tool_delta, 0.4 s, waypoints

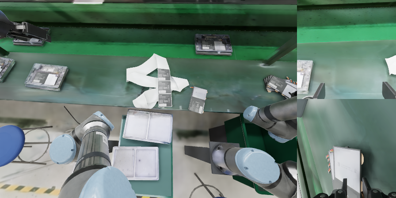R 812 707 263, 53 61 59, -41 79 -45, 27. L -403 322 348, 3 88 48, 100 1 -9, 87. Camera 753, -3 94 34, 100 4 0

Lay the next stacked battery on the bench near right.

R501503498509500500499 L500500500500500500501
